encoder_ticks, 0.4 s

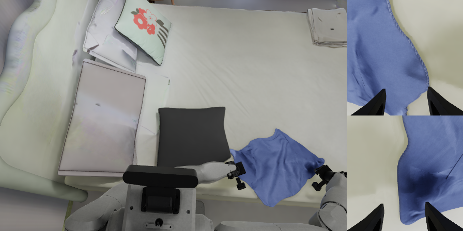R joints -11 -70 46 34 76 40 -18, 376 -868 42, 35 1 -94, 66 70 26, 49. L joints 28 -9 -81 -67 -63 7 55, 347 -391 48, 17 -41 -90, -33 83 -44, 50. Camera 53 -29 1434, 41 3 -91, 8 -100 1
1922,1257,2566,2437,2917,2505,1840,49,2372,1944,1127,1288,1332,2124,2678,50

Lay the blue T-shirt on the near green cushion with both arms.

1913,1273,2573,2417,2933,2504,1825,50,2370,1944,1125,1283,1329,2131,2681,50
